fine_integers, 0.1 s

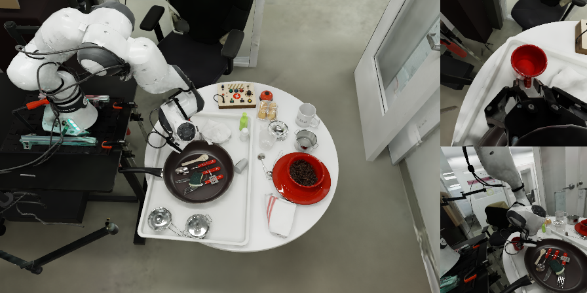R 414 26 63, -17 54 -82, 96 29 0, 45. Camera 593 -792 1284, 0 52 -85, 100 0 0
41397,2604,6287,-15535,-20969,-4826,4456

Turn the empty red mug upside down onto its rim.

42012,2726,5183,-15398,-20995,-4880,452
